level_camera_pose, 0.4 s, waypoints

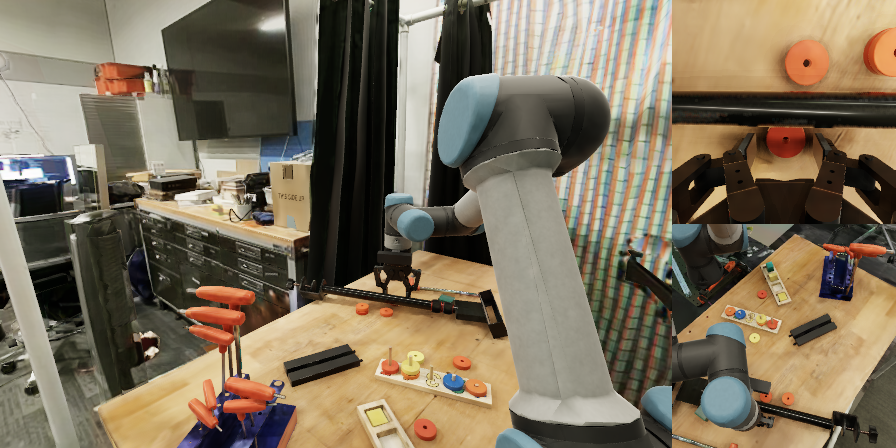R 170 444 888, 0 100 -1, -95 0 30, 52. Camera 465, 0 24 97, 100 2 0
R542611472500600499405500530052

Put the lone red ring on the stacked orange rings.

R542611472500600500405500530011
